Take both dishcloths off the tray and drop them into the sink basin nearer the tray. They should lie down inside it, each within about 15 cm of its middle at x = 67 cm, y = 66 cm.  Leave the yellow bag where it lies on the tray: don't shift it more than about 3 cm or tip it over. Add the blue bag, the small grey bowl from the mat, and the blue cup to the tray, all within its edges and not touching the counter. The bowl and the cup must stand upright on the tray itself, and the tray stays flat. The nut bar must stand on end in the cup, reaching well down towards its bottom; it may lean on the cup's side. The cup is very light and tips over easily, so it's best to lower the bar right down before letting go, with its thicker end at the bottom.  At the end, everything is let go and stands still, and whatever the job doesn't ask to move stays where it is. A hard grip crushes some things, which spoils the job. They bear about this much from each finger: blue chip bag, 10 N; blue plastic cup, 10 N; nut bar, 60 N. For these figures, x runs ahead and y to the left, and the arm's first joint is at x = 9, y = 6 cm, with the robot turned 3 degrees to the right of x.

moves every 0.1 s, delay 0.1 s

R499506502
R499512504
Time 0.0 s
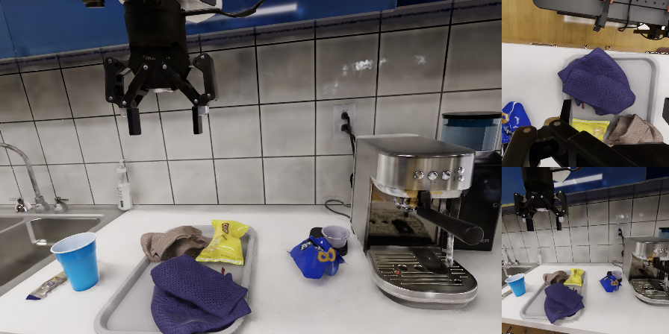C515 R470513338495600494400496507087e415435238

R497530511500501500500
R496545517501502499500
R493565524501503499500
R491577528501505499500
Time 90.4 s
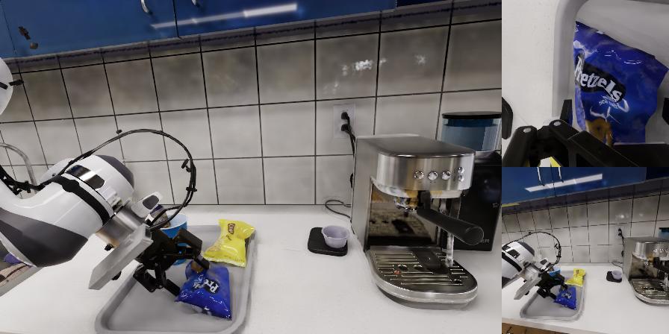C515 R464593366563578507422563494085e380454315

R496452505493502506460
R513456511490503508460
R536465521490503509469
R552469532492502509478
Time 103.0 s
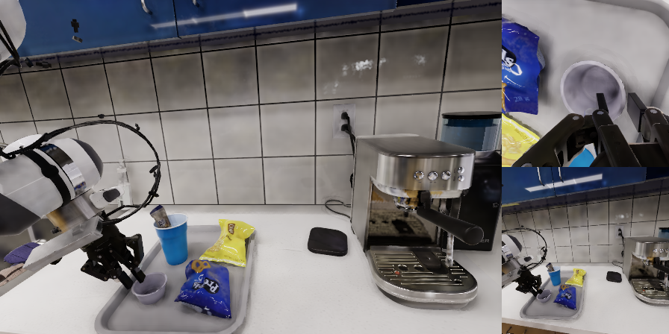C515 R430592367539592506409540490028e415435303

R492426494500499501540
R493426493500499502540
R493442492500498502540
R493457493499498503531
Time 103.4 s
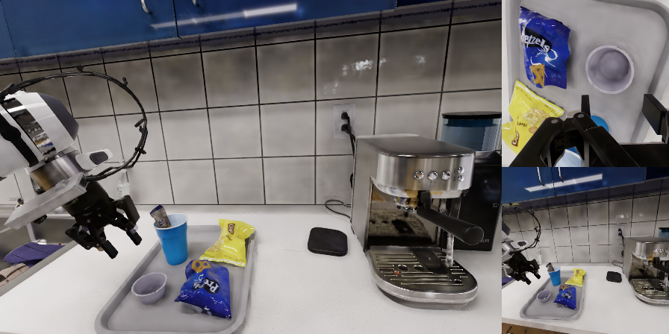C515 R429571368541591506409542491059e421429283

R493477493499498503523
R493491495498498503515
R493499497498499502506
R494502498497499502500
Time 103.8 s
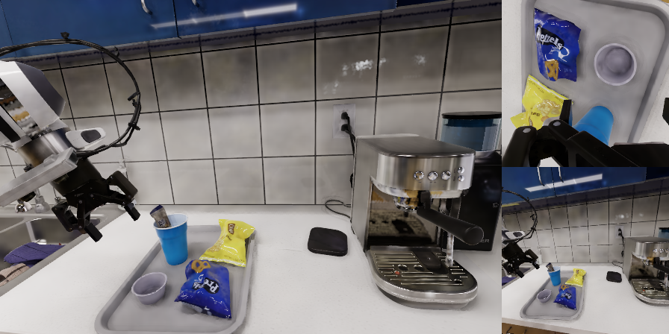C515 R429562366540591508409541491087e425428272

R494502500497499502500
R494501501498499502500
R495501502
R497500503
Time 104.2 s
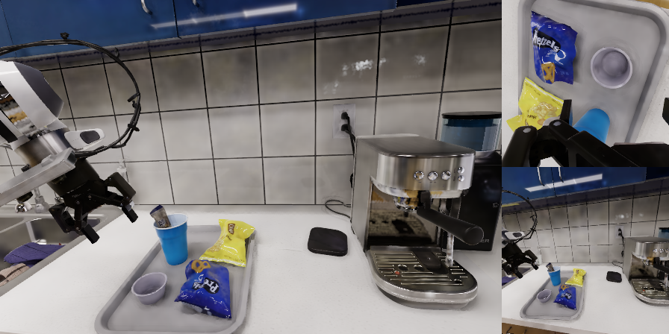C515 R428563365539592507409539490087e425428271

R499500503
R501500504
R502500504
R502500503
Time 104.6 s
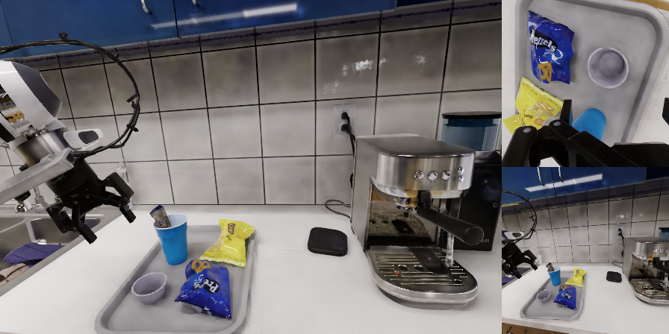C515 R427563365538592507408539489087e425428271

R502501502
R502501502
R501502501
hold
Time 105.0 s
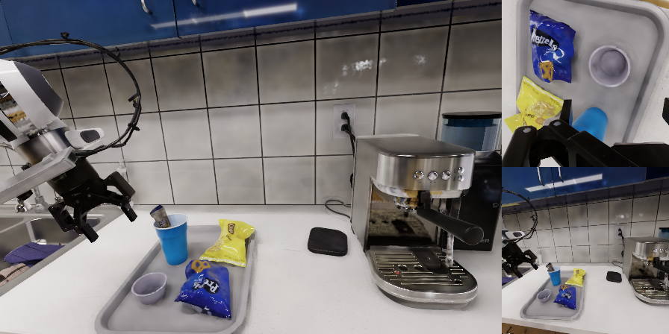C515 R427562366538592506409539489087e425428272

hold
hold
hold
hold
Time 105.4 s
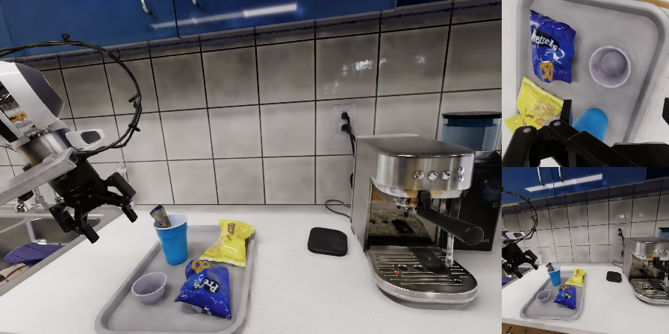C515 R428563366539592506409539489087e424428272

hold
hold
hold
hold
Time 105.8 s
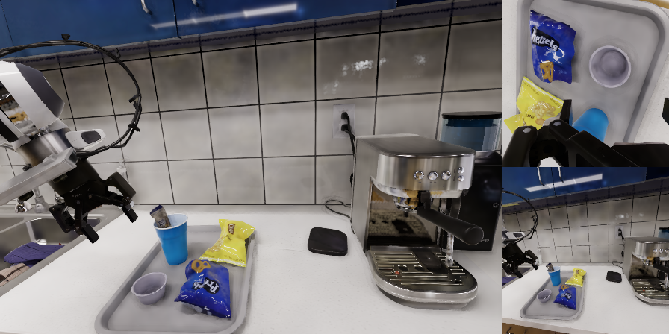C515 R428563366539592506409539489087e424428272

hold
hold
hold
hold
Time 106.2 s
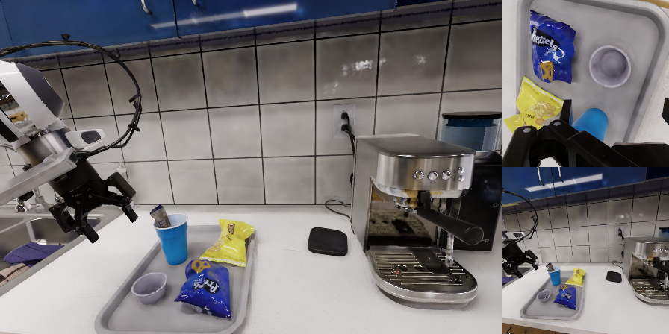C515 R427563366539592506409539489087e424428272

hold
hold
hold
hold
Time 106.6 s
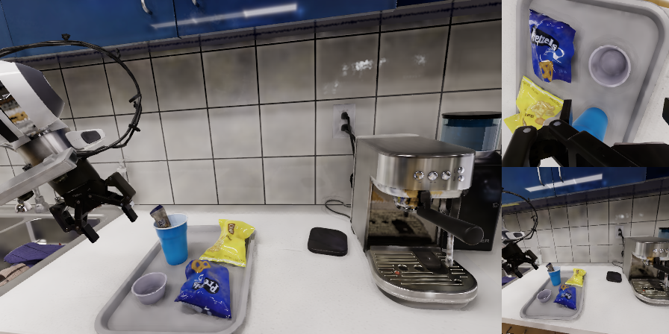C515 R427563366539592506409539489087e424428272

done
